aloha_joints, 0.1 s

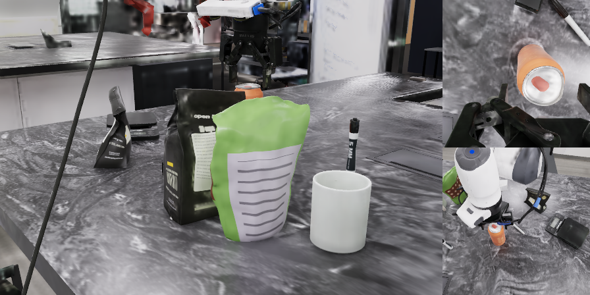R joints 3 18 -20 -86 6 103 -20, 633 -153 160, -1 0 -100, -3 100 0, 87. Camera -184 -829 354, 70 65 -30, 68 -73 0
[0.057, 0.315, -0.351, -1.497, 0.107, 1.791, -0.346, 0.99]

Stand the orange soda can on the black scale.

[0.060, 0.293, -0.349, -1.560, 0.108, 1.839, -0.353, 0.99]
